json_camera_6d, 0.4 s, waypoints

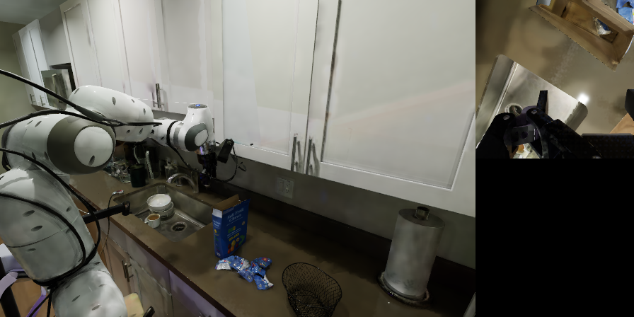R -112 103 1012, 9 83 55, -19 56 -81, 80. Camera 759, 0 -95 -31
{"arm": {"position": [-0.112, 0.103, 1.012], "rotation": [0.978, 0.037, -0.206, -0.191, 0.560, -0.806], "gripper": 0.080}}

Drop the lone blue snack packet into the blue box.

{"arm": {"position": [-0.112, 0.093, 1.010], "rotation": [0.962, -0.066, -0.264, -0.199, 0.492, -0.848], "gripper": 0.089}}
